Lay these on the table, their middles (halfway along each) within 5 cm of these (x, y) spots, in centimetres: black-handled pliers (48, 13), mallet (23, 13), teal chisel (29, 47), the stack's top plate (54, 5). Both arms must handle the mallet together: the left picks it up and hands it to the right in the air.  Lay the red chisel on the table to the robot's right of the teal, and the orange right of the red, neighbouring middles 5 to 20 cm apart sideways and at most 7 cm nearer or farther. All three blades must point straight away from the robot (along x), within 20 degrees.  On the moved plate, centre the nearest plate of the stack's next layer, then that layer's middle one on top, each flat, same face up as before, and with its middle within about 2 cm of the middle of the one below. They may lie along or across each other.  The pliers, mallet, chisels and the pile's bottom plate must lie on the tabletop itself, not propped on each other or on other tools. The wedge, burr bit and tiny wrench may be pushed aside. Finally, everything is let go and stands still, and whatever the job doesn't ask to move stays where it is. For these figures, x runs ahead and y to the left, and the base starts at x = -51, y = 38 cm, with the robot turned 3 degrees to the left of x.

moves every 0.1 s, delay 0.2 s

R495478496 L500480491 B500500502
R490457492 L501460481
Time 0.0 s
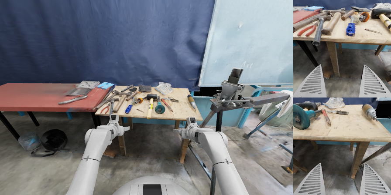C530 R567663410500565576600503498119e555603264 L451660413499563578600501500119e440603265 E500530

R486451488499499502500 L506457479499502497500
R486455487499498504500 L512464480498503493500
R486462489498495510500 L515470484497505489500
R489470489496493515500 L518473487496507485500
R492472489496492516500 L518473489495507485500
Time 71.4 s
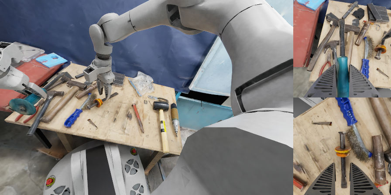C543 R468636377499600500420499560044e540515346 L408617344508592538600492500039e384491246 E473547

R497502498
R497501498
R497501497
R497501497
R498501498
R498501498
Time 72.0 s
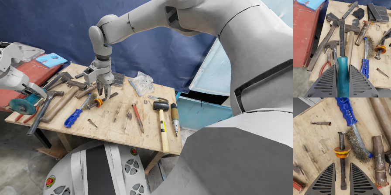C543 R467636377499600500420499560044e540515346 L408617344508592538600492500039e384491246 E473547

hold
hold
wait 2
R499506500500498500500
R498512499501497500500
R500514499
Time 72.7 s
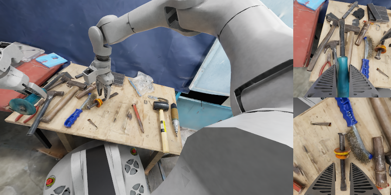C543 R466638376498600500419499558044e539517346 L408617344508592538600492500039e384491246 E473547

R503515500
R503516502
R503514502
R503508501
R503503502
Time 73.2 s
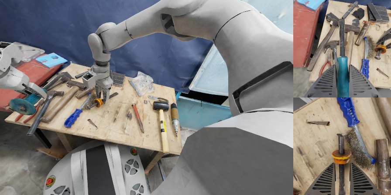C543 R466644375498600500418499557044e538520346 L408617344508592538600492500039e384491246 E473547

R503501503500499500460
R503501503500499500460
R504502503501500499476
R504501503501500499484
R503501503501500499484
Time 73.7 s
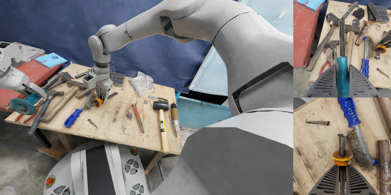C543 R465644375498600499418499557017e538520346 L408617344508592538600492500039e384491246 E473547

R503501503501500499484
R503487503
R504474503
R502464504
R500462504
R498474503e507490500
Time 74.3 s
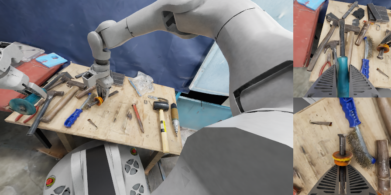C543 R467638375499600500417500556017e539517346 L408617344508592538600492500039e384491246 E473547

R498488503e505498501
R501497502
hold
hold
R501499501
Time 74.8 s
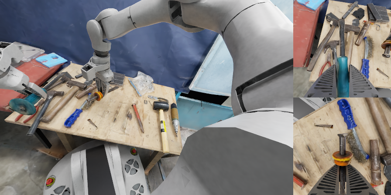C543 R466631376499600500418499557017e541513346 L408617344508592538600492500039e384491246 E473547

hold
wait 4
R505500499500498500490
R511501497500495500490
R514501497500494501490
R515501498500494501490
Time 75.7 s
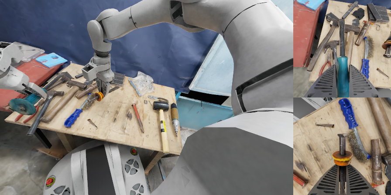C543 R469632375499600500415499553017e544512346 L408617344508592538600492500039e384491246 E473547

R515500498500494500490
R515501497500494500490
R510501499500496500490
R510500499500496500490
R513501498500494501490
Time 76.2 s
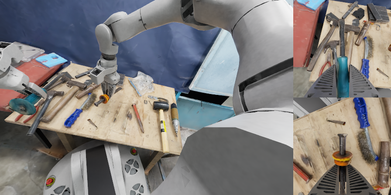C543 R476632373499600500411499545017e550509346 L408617344508592538600492500039e384491246 E473547

R515502497500494501490
R514501496500494500490
R514501496500494500490
R514501497500494500490
R510501498500496500490
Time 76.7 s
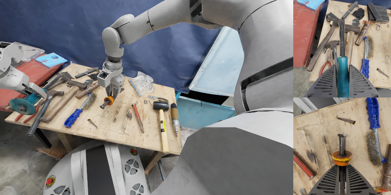C543 R483633371499600500407499536017e555508346 L408617344508592538600492500039e384491246 E473547

R510501497500496501490
R513501497500494501490
R515501496499494500490
R514501496500494500490
R515502496500494500490
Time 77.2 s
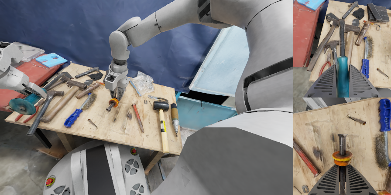C543 R489634370499600500404499527017e561506345 L408617344508592538600492500039e384491246 E473547

R514501496499494501490
R510500497499496501490
R510501496500495500490
R513502496500493500490
R515503495499493500490e514502497
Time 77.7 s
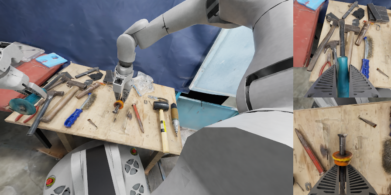C543 R495634368499600500401499517017e566505344 L408617344508592538600492500039e384491246 E473547

R514503495500493500490e514502497
R514503494499493500490
R509502495499496501490
R507506497
R506511497500499500490
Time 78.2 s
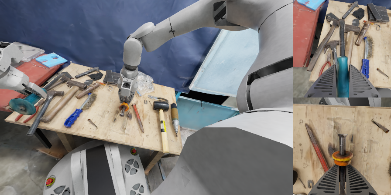C543 R500636367498600500400498507017e570506344 L408617344508592538600492500039e384491246 E473547

R508514498
R508516497
R506512497
R504509498
R503509499
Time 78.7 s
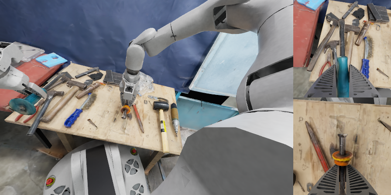C543 R502640366498600500400498506017e571507344 L408617344508592538600492500039e384491246 E473547

R503510499
R503510499
R502507499499500500517
R502504499499500500517
R502503498499499500515
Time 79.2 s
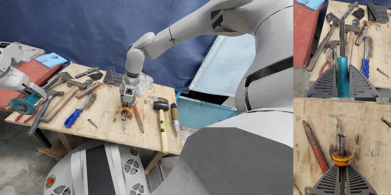C543 R503643366498600500400498506018e571509344 L408617344508592538600492500039e384491246 E473547

R502502497
R502502498
R502502498
R501501499
R502477498
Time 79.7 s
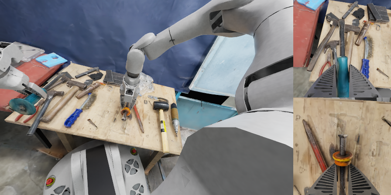C543 R503644366498600499400498506032e572508344 L408617344508592538600492500039e384491246 E473547

R502453498
R509454495499495500500
R518467490497489500500
R519483490497490499512e518499493
R514492492498492500512e513504495
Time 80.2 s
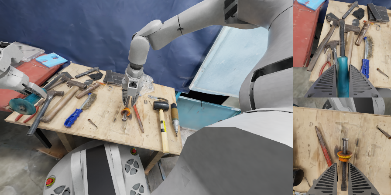C543 R508629362500600496400500496035e577503341 L408617344508592538600492500039e384491246 E473547

R510497492497493500506
R511498492497493500500
R512498493498493500500
R508498495499496500500
R507499495498495500500
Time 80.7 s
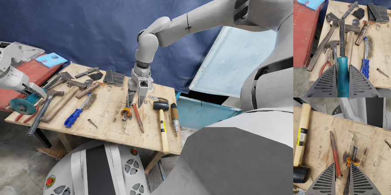C543 R515628358501600492401500483042e581503339 L408617344508592538600492500039e384491246 E473547

R510501493497493500500
R512502492497492500500
R511502492497493500500
R509502493497494500500
R506505496499497500500
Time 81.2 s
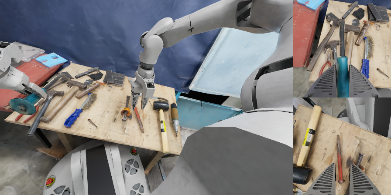C543 R519628354503599487404499471042e583504338 L408617344508592538600492500039e384491246 E473547

R503508498
R502509498
R502508499500500500500
R502507500
R501507500
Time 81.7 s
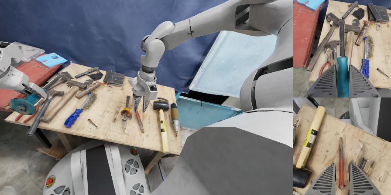C543 R521632353503599487405499469042e584505339 L408617344508592538600492500039e384491246 E473547

R501506500
R501506500
R501506500
R501505500
R501505500500500500500
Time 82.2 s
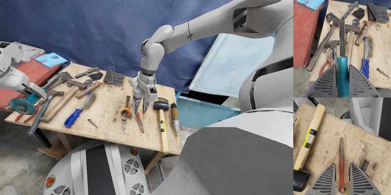C543 R522635352503599487405499469042e583507339 L408617344508592538600492500039e384491246 E473547

R501505500
R501505501
R501505501
R501505501
R501505501
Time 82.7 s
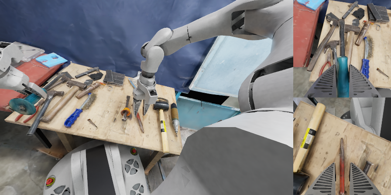C543 R522637352503599486405499468042e583508339 L408617344508592538600492500039e384491246 E473547

R501505500
R500504501
R500502501
hold
hold
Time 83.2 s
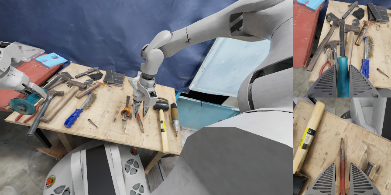C543 R523638351504599486405499468042e583509339 L408617344508592538600492500039e384491246 E473547

hold
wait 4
R500506500499499500500
R501512499
R501510497
R498510498
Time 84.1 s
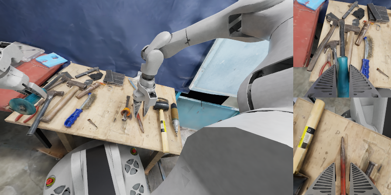C543 R523641352504599486405499468042e583510340 L408617344508592538600492500039e384491246 E473547

R497512500
R497509500
R497503500
R497500501
R496499501501500500460
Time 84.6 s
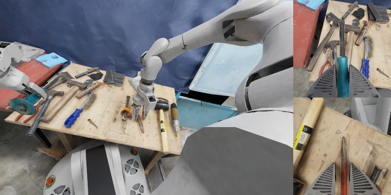C543 R524646351504599485405499468042e582512340 L408617344508592538600492500039e384491246 E473547

R496498501501500500460
R497498500500499500478
R498498500500499500483
R498498500500500500482
R498498499500500500482
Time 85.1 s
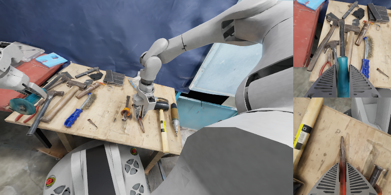C543 R523646352504599486405499468018e582512340 L408617344508592538600492500039e384491246 E473547

R498485499
R499472501
R500465502
R501465501
R502479501
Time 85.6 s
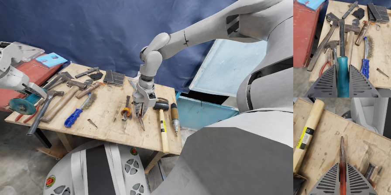C543 R522635351504599486405499468018e583508339 L408617344508592538600492500039e384491246 E473547

R502493501
R504500499
R504500498
R503500499
R503500499
R502500499e503504499
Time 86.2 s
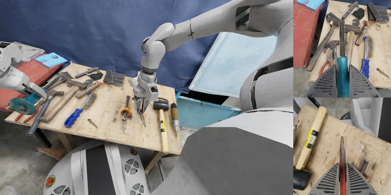C543 R522632352504599486405499468018e584505338 L408617344508592538600492500039e384491246 E473547

hold
hold
hold
hold
R489489504501504501490
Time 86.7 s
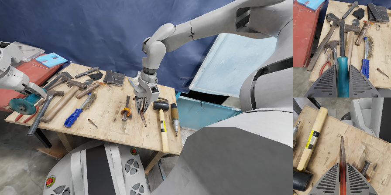C543 R523632352504599486405500468018e584505338 L408617344508592538600492500039e384491246 E473547

R481479508502508500490
R480484513503508500490
R485493513503507500490
R487498510503507500490
R487499509503506500490
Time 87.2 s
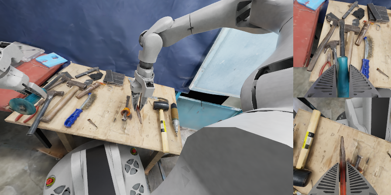C543 R515626354502599488402499479018e582503339 L408617344508592538600492500039e384491246 E473547

R487500508502506500490
R487500507502506500490
R488500508502506499490
R487499508502506499490
R487499509502507500490
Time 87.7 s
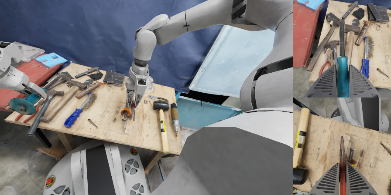C543 R508626357501600490401500489018e578502340 L408617344508592538600492500039e384491246 E473547

R487500508502507500490
R488500508502507500490
R488499508502506500490
R488499508502506499490
R487500508502506499490
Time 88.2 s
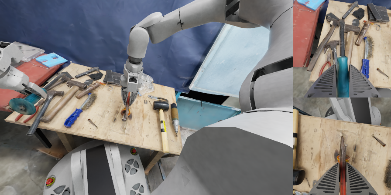C543 R501625360499600492400499500018e573502342 L408617344508592538600492500039e384491246 E473547

R488500508502506500490
R488500508502507500490
R487499508502507500490
R488499508502506499490
R488499508502506499490
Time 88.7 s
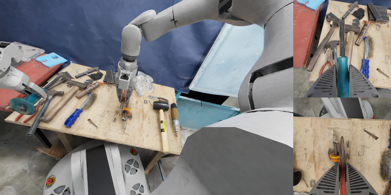C543 R494625363499600495401499511018e568502343 L408617344508592538600492500039e384491246 E473547

R487500508502506500490
R487500508502507500490
R487500508502507500490
R487499508502507500490
R488499507502506499490
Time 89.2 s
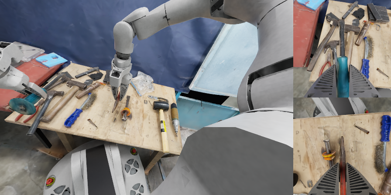C543 R488625366498600498402499521018e564503344 L408617344508592538600492500039e384491246 E473547

R494500505502526499490
R499500503501545499490
R503500505501552499490
R503500505501553499490e494517504
R506502504501553498490e492526506
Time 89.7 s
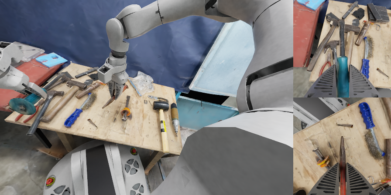C543 R484624368497600499428499569018e559505345 L408617344508592538600492500039e384491246 E473547

R510505502500554498490
R512506503500553497490
R513507503499553497490
R516509500498554496490
R511503501499562497490
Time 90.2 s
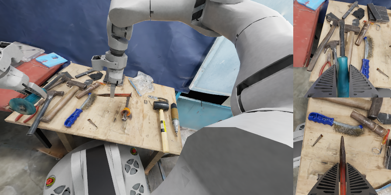C543 R484624369497600501508499600018e555515347 L408617344508592538600492500039e384491246 E473547

R508498503500572497490e507466497
R508494509500584496490e514458495
R511495516501580497490e521462495
R520501521502573497490e527470494
R527503521501559495490e525478495
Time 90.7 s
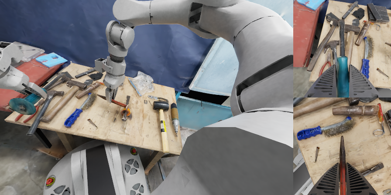C543 R480628365492600499564506577018e558514347 L408617344508592538600492500039e384491246 E473547

R528508517501545497490e526488495
R515510512503527502490
R503507504502513503490
R502509501502511503490
R502513501502513504490
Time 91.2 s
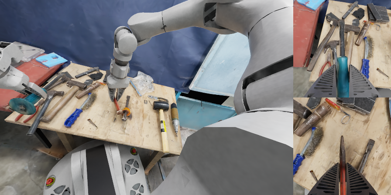C543 R486632369492600505595506532018e566511345 L408617344508592538600492500039e384491246 E473547

R503511500501510504490
R502512499501511504490e517516497
R502514500501514504490e519520496
R502512500501510503490
R502512500501510504490
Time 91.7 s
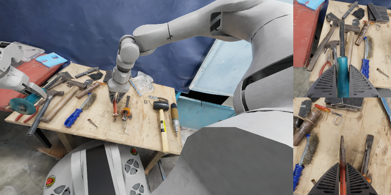C543 R487637369487599510599512511018e573515344 L408617344508592538600492500039e384491246 E473547

R500513501502513505490
R502511501502510504490
R503509499500504501490e508516497
R502508500e505517498
R503511499
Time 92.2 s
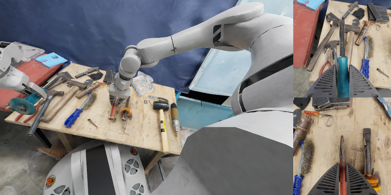C543 R487642369483598514598517498018e577521343 L408617344508592538600492500039e384491246 E473547

R502510499
R499504501501500500517
R498501500501499501517
R498499501500499501515
hold
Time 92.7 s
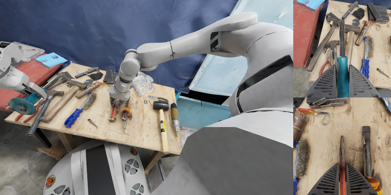C543 R487645369484598514599517497032e578524343 L408617344508592538600492500039e384491246 E473547

hold
hold
hold
R499478501
R499457502
